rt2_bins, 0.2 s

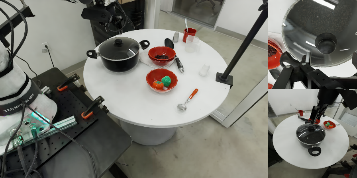R 500 114 219, 26 8 -96, -29 96 0, 75. Camera 62 -456 574, 46 47 -76, 69 -73 -3

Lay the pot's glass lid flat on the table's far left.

0 135 131 106 128 128 128 36
